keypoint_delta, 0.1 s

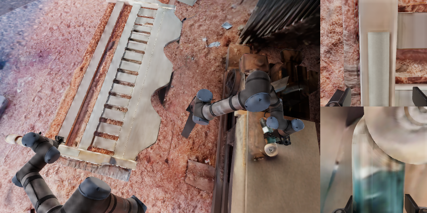R 868 1348 362, -1 100 0, -100 -1 2, 72. L -664 1177 233, 0 100 3, 20 -3 98, 87. Camera 1407, 0 90 43, 100 0 0

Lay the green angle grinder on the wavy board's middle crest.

R501497500459500501541501499 L500500500501500504499501496
